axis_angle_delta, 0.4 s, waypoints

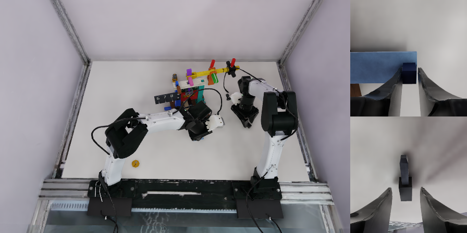R 331 -316 20, -9 -7 -99, 58 -81 1, 38. L 239 -71 52, 9 -48 -87, -98 -22 2, 18. Camera -185 27 990, 49 1 -87, 1 -100 -1

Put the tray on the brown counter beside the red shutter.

left position: 0.5 0.1 -0.1; rotation: 0.14 -0.83 0.54 1.0; gripper: 0.0
